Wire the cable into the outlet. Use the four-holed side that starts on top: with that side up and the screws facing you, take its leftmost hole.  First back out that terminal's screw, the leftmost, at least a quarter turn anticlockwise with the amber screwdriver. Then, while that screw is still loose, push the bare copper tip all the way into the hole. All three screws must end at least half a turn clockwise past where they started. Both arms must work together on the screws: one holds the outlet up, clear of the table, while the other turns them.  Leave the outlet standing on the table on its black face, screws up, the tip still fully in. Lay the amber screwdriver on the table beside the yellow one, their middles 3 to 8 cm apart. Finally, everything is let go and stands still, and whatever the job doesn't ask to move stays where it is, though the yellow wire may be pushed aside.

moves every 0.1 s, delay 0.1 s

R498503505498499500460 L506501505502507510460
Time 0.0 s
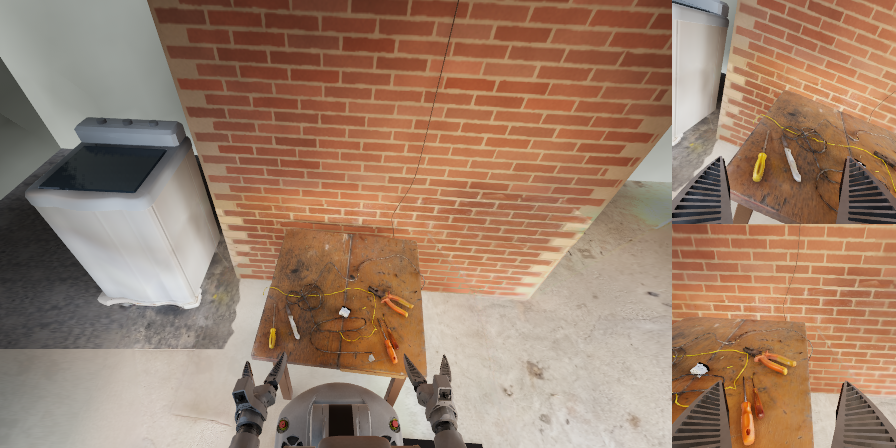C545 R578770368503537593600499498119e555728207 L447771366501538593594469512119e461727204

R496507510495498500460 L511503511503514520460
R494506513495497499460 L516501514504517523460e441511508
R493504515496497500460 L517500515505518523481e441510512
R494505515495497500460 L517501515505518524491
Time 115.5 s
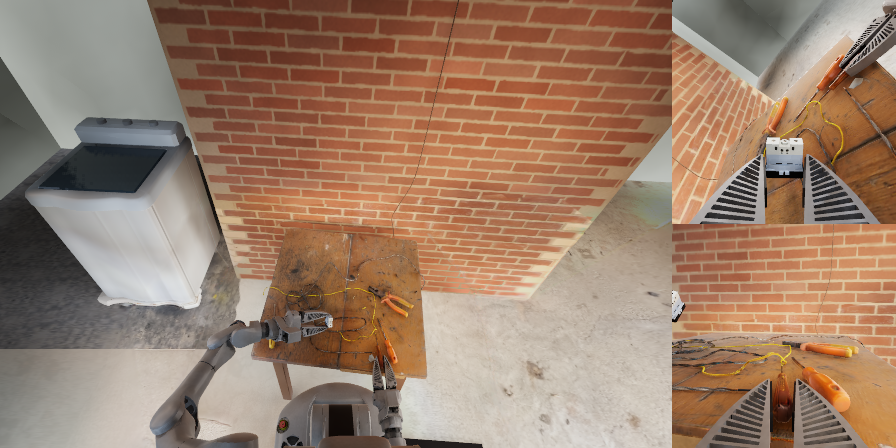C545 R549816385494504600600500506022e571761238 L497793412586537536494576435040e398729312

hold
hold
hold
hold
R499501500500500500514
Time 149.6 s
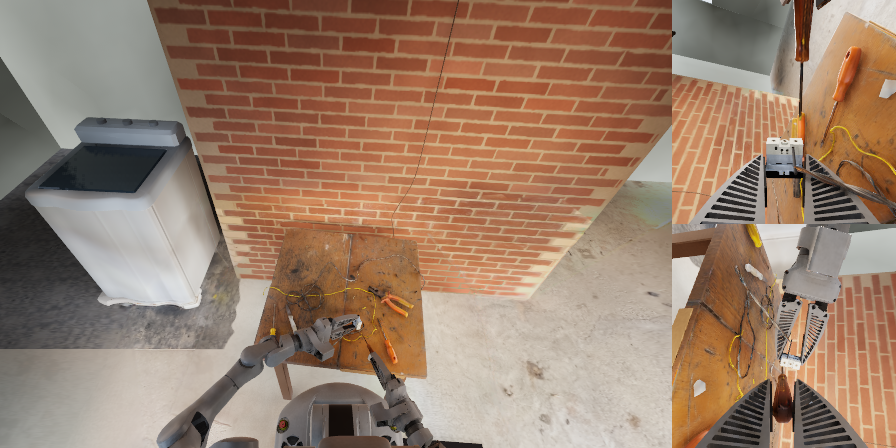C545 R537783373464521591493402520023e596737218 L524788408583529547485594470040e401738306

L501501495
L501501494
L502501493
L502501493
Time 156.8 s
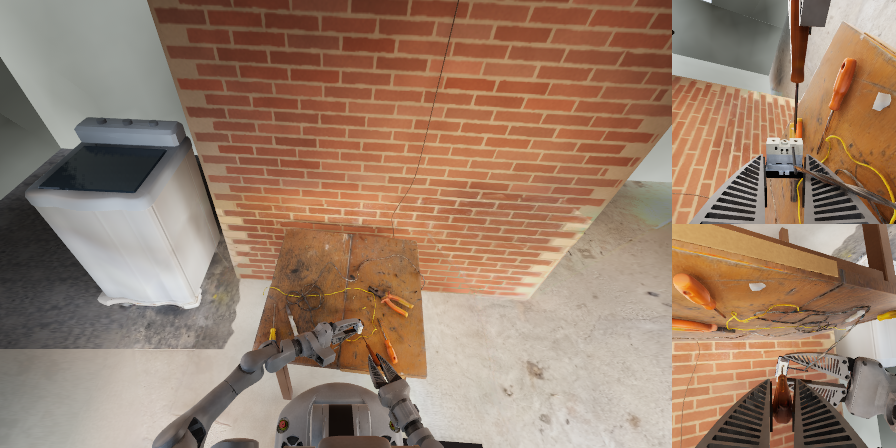C545 R537784373463522590407493464023e587739216 L525788404583529547485594469039e400738303

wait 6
L501500499
hold
L501500499
L501500499
L500500498
hold
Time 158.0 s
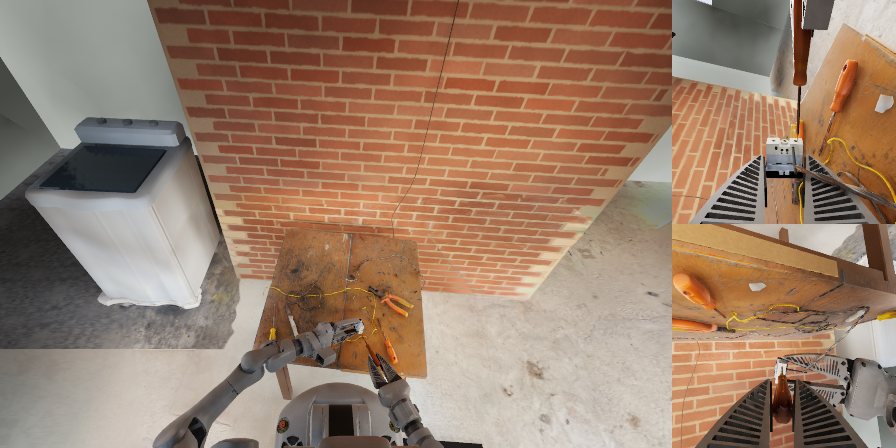C545 R537784373463522590407493464023e587739216 L526787404584529547485594470039e400738303

hold
hold
L500500499
hold
hold
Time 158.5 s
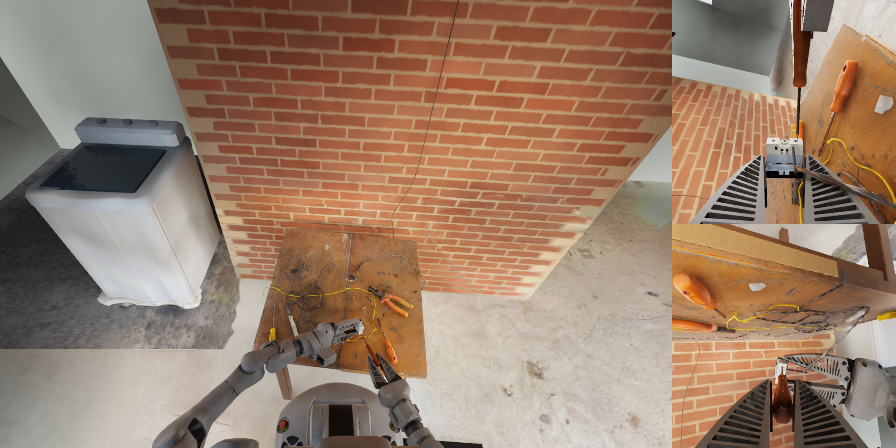C545 R537784373463522590407493464023e587739216 L526787403583529547485594470039e400738303

L501500499
L501500498
hold
hold
hold
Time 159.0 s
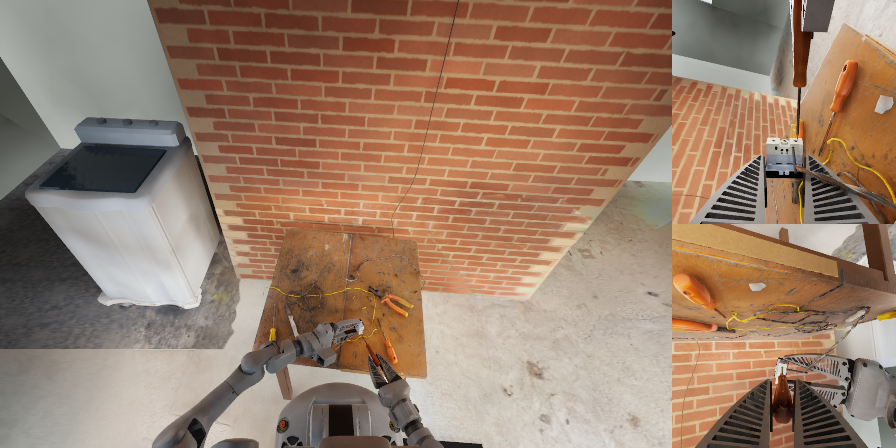C545 R537784373463522590407493464023e587739216 L526787403583529547485594470039e399738303

hold
L500501500
L500501501
L499501502
L499501502
L499500502
L499499502
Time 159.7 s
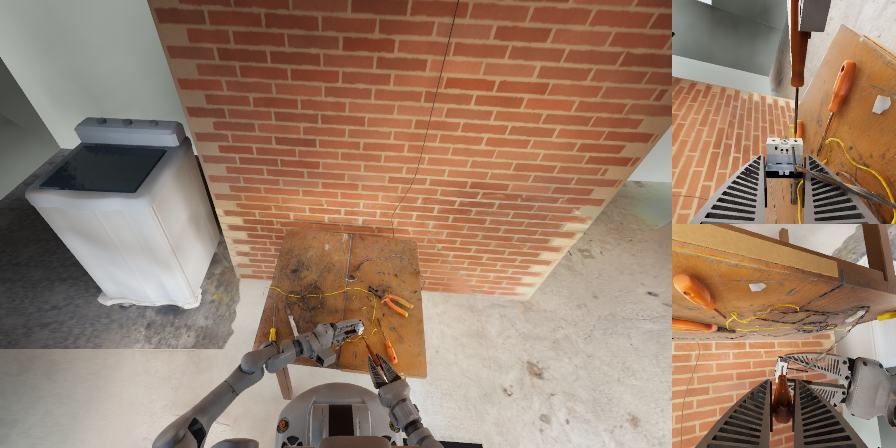C545 R537785373463523590407493464023e587739216 L526788403583529547485594469039e400738303

L500499502
L500499502
L499499502
L499499502
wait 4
L500500501
L501500500
hold
L501500498
hold
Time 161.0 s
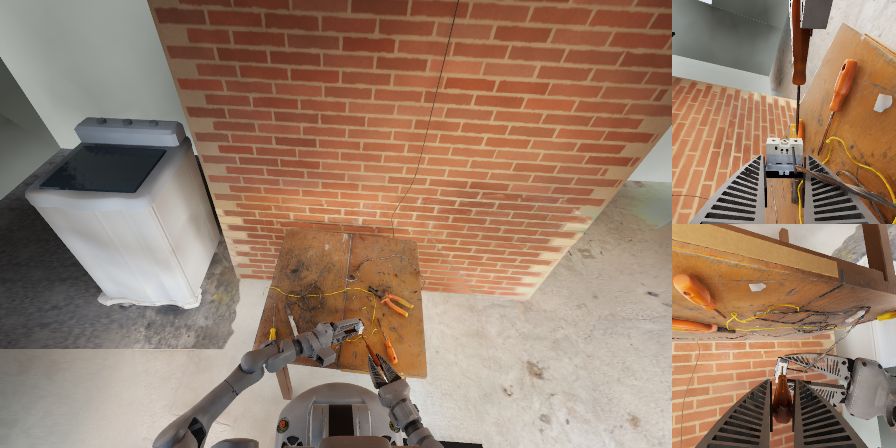C545 R537785373463523590407493464023e587739216 L526788404583529547485594470039e400738303

hold
hold
L500501499
hold
L500501498
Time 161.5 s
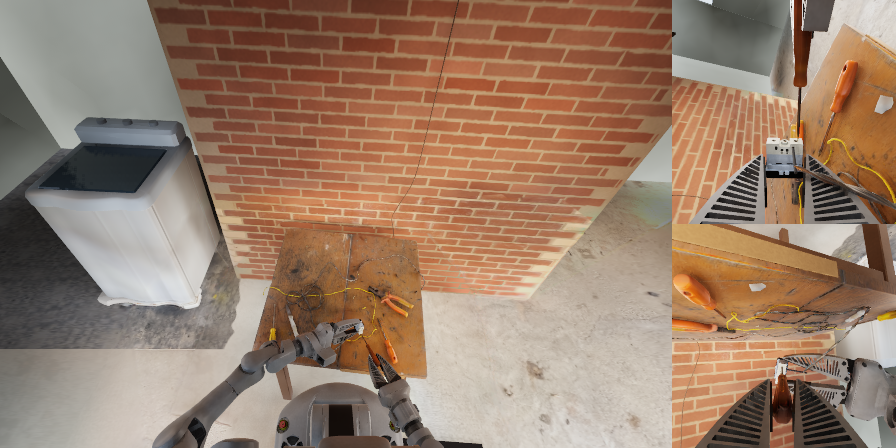C545 R537785373463523590407493464023e587739216 L526787403583529547485594470039e400738303

hold
hold
L501500498
L501500498
L501500499
L501500499
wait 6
L501500500
L500500501
L500501502
